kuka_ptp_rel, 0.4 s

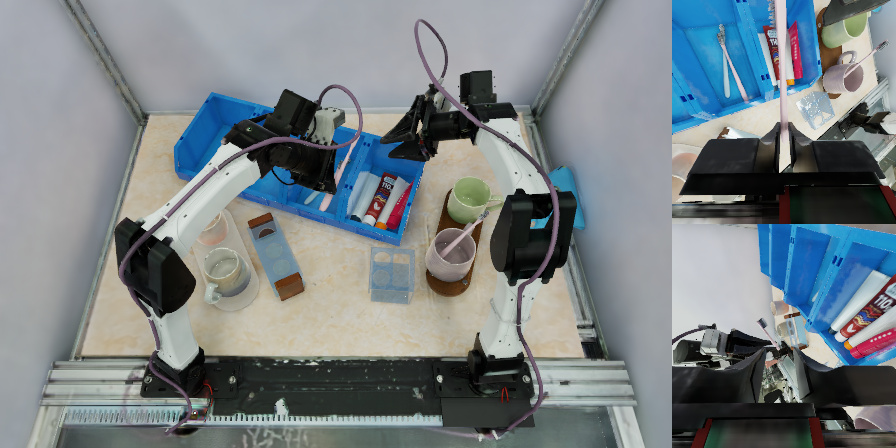R joints 4 113 103 -41 -57 37, 437 -122 242, 27 87 -42, -5 -43 -90, 45. L joints -34 106 105 -52 15 -11, 349 7 218, 32 -54 -78, -54 -78 32, 12. Camera -159 -26 964, 49 2 -87, 0 -100 -3

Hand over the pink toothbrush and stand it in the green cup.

R: PTP_REL {A1 0.17, A2 -0.03, A3 -0.45, A4 0.99, A5 -0.10, A6 0.74}
L: PTP_REL {A1 -0.10, A2 0.06, A3 -0.03, A4 0.06, A5 -0.06, A6 -0.08}
L: GRIP(0.0)
